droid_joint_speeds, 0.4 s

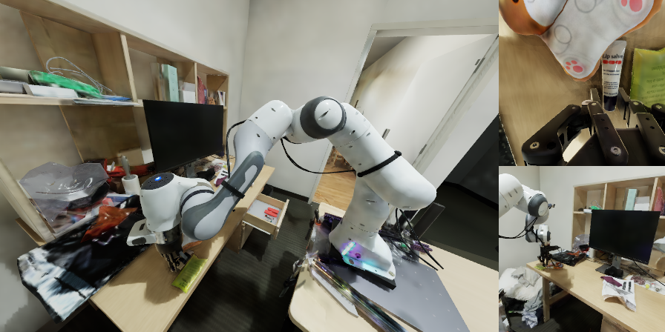R joints 19 52 28 -91 -33 135 -36, 504 460 16, 0 -2 -100, -99 -14 1, 27. Camera 180 600 554, 46 -79 -42, -83 -54 12

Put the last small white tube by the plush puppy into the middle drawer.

[0.02, -0.01, -0.02, 0.00, 0.02, 0.01, -0.01, 0.69]
